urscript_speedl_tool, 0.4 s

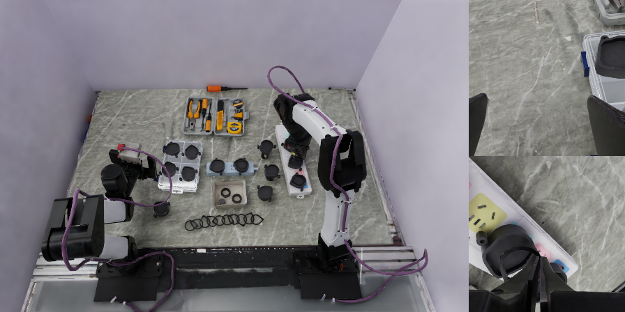R 257 863 537, 48 88 6, 77 -38 -50, 3. L -312 863 523, 13 18 98, 99 7 -14, 88. Camera 953, 1 85 52, 100 -1 0

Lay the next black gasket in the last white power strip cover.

speedl(in_tool([-0.016, -0.010, 0.012, -0.05, 0.02, 0.04]), a=5) # right
rq_move(255) # right
speedl(in_tool([0.000, 0.000, 0.000, 0.00, 0.00, 0.00]), a=5) # left
rq_move(0) # left
